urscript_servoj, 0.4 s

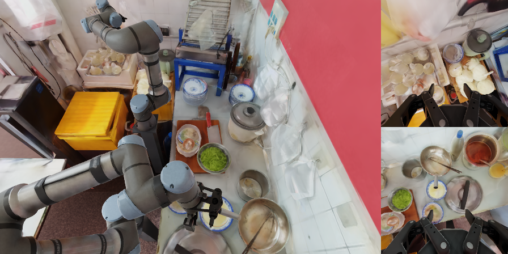R joints -68 -59 -113 -89 83 36, 350 -347 350, 20 -5 -98, -26 -96 0, 87. L joints 40 -91 -96 -75 79 58, -196 835 295, 7 22 -97, 94 -33 0, 80. Camera 321 -504 1091, 0 58 -81, 100 1 0
servoj([-1.1952, -1.0230, -1.9647, -1.5527, 1.4512, 0.6230]) # right
rq_move(2) # right
servoj([0.6938, -1.5963, -1.6828, -1.3038, 1.3755, 1.0092]) # left
rq_move(23) # left

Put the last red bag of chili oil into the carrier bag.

rq_move(1) # right
servoj([0.8881, -1.7987, -1.7020, -1.0606, 1.3701, 0.9088]) # left
rq_move(24) # left
